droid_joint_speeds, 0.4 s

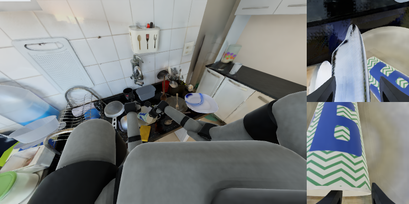R joints -13 0 -42 -82 -11 54 -26, 519 98 -21, 27 42 -86, 84 -54 0, 30. L joints 18 -5 3 -129 -11 73 -1, 523 233 63, 63 13 -77, 20 -98 -1, 45. Torso joints 709. Base. Camera 62 59 609, 70 2 -72, -1 -100 -4

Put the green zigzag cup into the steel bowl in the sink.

[0.01, 0.17, -0.02, -0.39, 0.09, 0.20, 0.00, 0.74, 0.00, 0.00, 0.00, -0.01, 0.00, 0.05, 0.00, 0.49, 0.000, 0.000, 0.000, 0.000]
